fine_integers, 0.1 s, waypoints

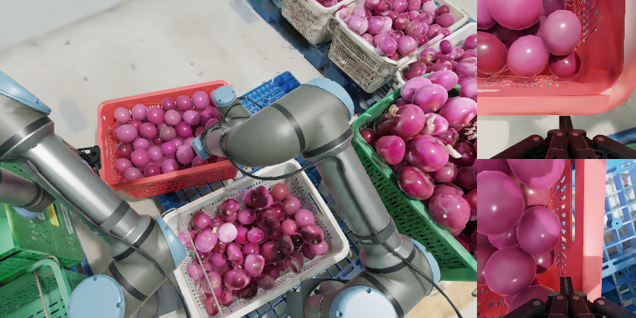R 631 19 273, 4 -12 -99, 28 -95 12, 0. L 433 565 278, 2 -6 -100, -96 -28 -1, 1. Camera 44 -10 1396, 40 1 -92, 4 -100 1
63118,1913,27282,29894,4238,293,46,43312,56494,27770,24871,-18603,876,51

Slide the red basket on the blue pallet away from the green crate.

62860,2246,27215,29796,4219,249,25,43951,56940,27710,24656,-18539,1033,0
